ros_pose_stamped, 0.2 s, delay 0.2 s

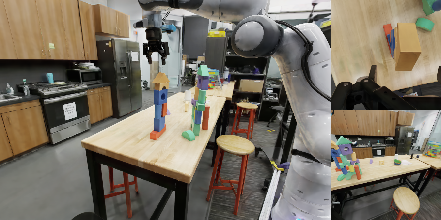R 651 -35 393, 0 -17 -98, -100 0 0, 87. Camera 99 591 422, 59 -75 -30, -78 -62 2
pose: {position: {x: 0.6512, y: -0.0346, z: 0.3932}, orientation: {x: 0.704, y: -0.704, z: 0.062, w: 0.062}}
gripper: {position: 0.0871}

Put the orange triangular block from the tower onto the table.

pose: {position: {x: 0.6405, y: -0.0514, z: 0.3693}, orientation: {x: 0.705, y: -0.704, z: 0.061, w: 0.061}}
